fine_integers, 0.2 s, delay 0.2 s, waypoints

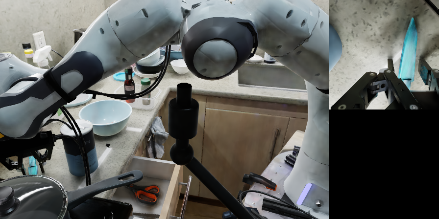R 629 450 13, 9 -5 -99, 40 92 -1, 42. Camera -28 641 523, 57 -67 -48, -76 -65 0
62875,45001,1282,6171,29806,-402,4167

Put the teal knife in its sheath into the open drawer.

62851,45243,1271,6156,29792,-348,4171
